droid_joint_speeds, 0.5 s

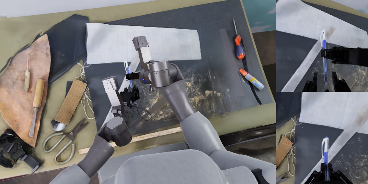R joints 11 -4 -16 -77 39 62 -22, 445 -12 128, 31 37 -88, 6 -93 -37, 7. L joints -5 19 57 -91 -61 8 40, 389 -3 126, 67 -31 -67, -5 -93 37, 33. Camera 108 28 1301, 22 -5 -97, -21 -98 0

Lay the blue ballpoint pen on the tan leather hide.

[0.01, 0.04, -0.06, -0.01, 0.12, -0.03, -0.07, 1.00, -0.04, -0.05, 0.00, 0.11, 0.00, -0.02, -0.05, 1.00]
